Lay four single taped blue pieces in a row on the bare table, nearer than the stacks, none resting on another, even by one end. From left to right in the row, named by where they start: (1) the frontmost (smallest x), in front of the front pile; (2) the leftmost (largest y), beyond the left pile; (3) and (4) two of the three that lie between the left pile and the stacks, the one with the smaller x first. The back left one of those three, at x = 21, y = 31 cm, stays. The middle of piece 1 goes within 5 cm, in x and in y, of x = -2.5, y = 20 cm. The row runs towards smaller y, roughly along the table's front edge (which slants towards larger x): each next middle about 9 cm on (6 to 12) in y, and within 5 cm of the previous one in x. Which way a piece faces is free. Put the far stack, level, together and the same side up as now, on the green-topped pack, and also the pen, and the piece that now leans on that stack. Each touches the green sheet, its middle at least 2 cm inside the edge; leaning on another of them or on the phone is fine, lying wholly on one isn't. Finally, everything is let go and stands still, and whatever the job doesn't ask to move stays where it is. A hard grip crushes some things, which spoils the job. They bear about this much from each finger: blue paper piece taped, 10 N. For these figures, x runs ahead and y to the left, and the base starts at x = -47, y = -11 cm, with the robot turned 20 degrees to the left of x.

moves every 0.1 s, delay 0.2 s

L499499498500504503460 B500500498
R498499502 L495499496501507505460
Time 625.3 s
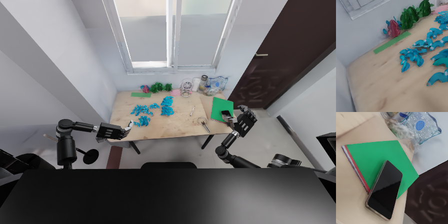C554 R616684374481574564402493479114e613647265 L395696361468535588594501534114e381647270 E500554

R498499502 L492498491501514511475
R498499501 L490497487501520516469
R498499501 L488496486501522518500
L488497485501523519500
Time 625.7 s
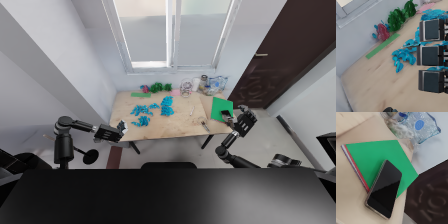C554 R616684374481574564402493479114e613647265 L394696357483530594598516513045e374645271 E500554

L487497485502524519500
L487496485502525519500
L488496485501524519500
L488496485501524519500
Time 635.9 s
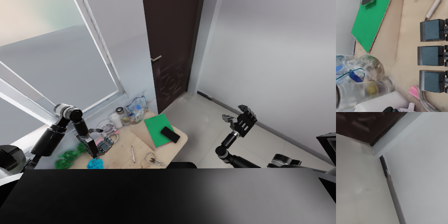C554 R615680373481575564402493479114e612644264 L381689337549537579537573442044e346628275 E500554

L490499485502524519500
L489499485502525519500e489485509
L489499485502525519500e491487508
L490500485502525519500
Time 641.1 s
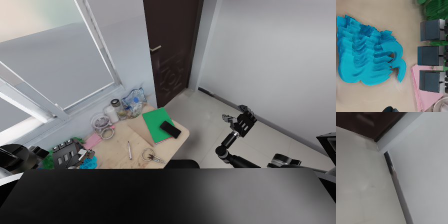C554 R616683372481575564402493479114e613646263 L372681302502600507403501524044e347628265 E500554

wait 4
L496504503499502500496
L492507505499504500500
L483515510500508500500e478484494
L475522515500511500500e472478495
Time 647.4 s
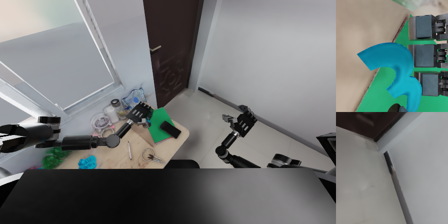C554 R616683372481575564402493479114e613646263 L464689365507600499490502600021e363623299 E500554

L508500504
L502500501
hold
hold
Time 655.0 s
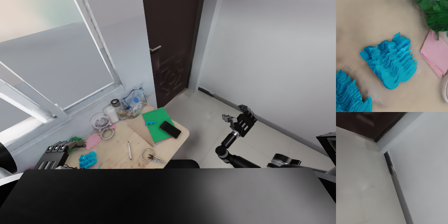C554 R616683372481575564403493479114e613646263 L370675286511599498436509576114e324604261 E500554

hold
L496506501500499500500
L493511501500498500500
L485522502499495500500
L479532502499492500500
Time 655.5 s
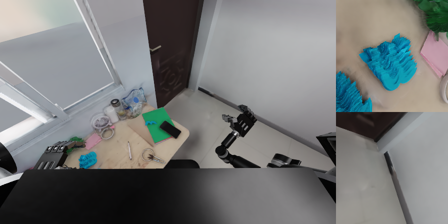C554 R616683372481575564403493479114e613646263 L369676286511599498436509576114e324604261 E500554

L477536502500492501500
L479537502500493501500
L487528501500496500500
L496518500
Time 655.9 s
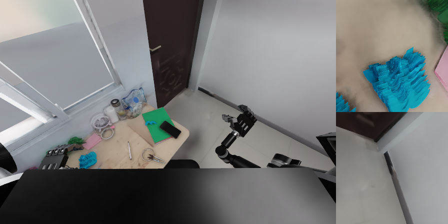C554 R616683372481575564403493479114e613646263 L359692287512599499427509568114e327610257 E500554

L499508500
hold
hold
hold
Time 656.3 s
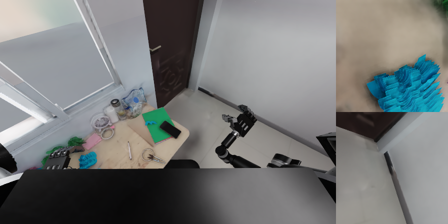C554 R616683372481575564403493479114e613646263 L358696287512599499427509568114e329613255 E500554

L500505500
L500509501
L501512500
L500513500
L500511500
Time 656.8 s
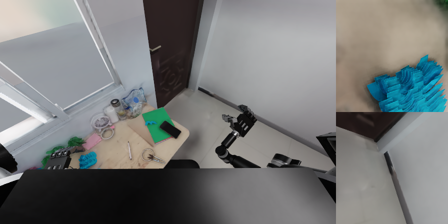C554 R616683372481575564403493479114e613646263 L358699287512599499427509568114e331614254 E500554

L500508500
L502505499500500500488
L503503497500500500488
L504502497500500500488
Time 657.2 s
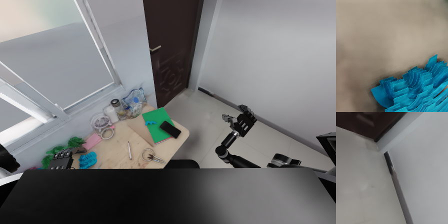C554 R616683372481575564403493479114e613646263 L358703287512599500427509567102e332616252 E500554

L504500497500500500486
L504500496500500500491
L503501497500500500489
L502501498
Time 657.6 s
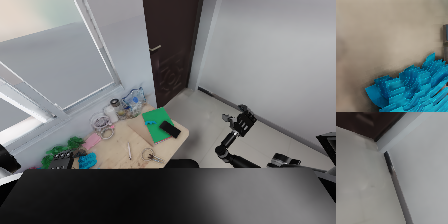C554 R616683372481575564403493479114e613646263 L360703287512599501427508567079e333617251 E500554

hold
L500495500
L500490500
L500481500
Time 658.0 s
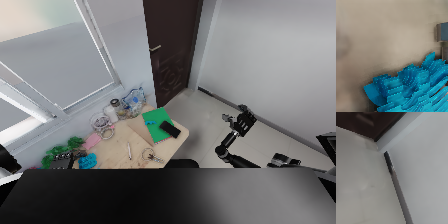C554 R616683372481575564403493479114e613646263 L360703286512599500426509567078e333617251 E500554

L500475500
L500480501
L499486501
L500493500
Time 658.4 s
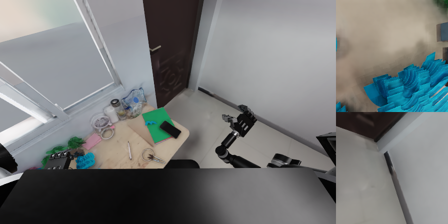C554 R616683372481575564403493479114e613646263 L360694286512599500426509567078e330613254 E500554

hold
hold
hold
L505498503
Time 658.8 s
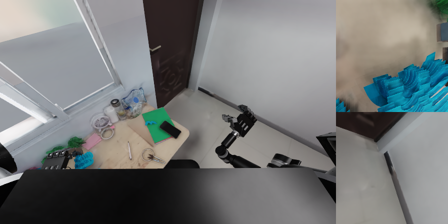C554 R616683372481575564403493479114e613646263 L360692286512599500426509567078e329612255 E500554

L510496506
L522494515
L533492523500501500500
L540493532500503499500
L543495537500504499500
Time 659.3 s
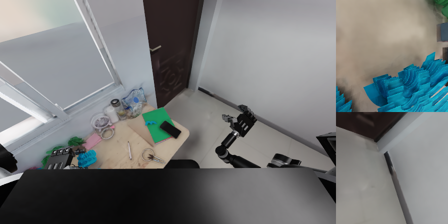C554 R616683372481575564403493479114e613646263 L369690291511599499427508568078e330613258 E500554

L543498540500505499500
L543500540500505499500
L542500540501505500500
L542500541501505499500
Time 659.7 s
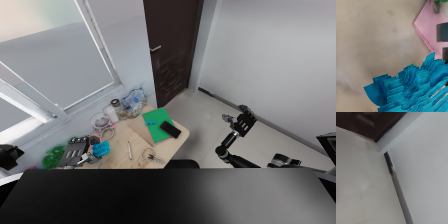C554 R616683372481575564403493479114e613646263 L385689306511599498431509572078e332615264 E500554

L543499541500505499500
L543499540500505500500
L543500540500505499500
L542500540500505499500
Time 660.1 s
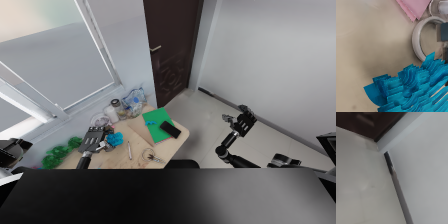C554 R616683372481575564403493479114e613646263 L403689323511599498437509577078e338619270 E500554

L542499541500506500500e519513511
L543500540500506499500e521513511
L542501539500505499500
L542500540500505500500
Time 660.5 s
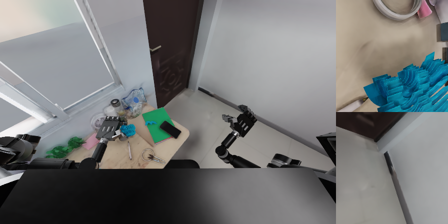C554 R616683372481575564403493479114e613646263 L424689343511599496445510583078e347625278 E500554

L542499540500505499500
L543499540500505499500
L543499540501505500500
L543499540501505500500
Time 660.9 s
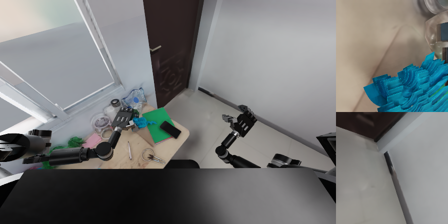C554 R616683372481575564403493479114e613646263 L439689358511599495450510586078e357629284 E500554

L544499540500506499500
L543499540500506499500
L539498536500505500500
L535498532500504500500
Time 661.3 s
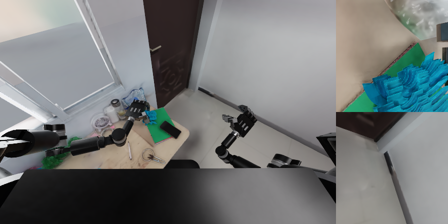C554 R616683372481575564403493479114e613646263 L457690375510599495458509590078e372631293 E500554

L525498522
L515498513500502500500
L507499506
L502500501
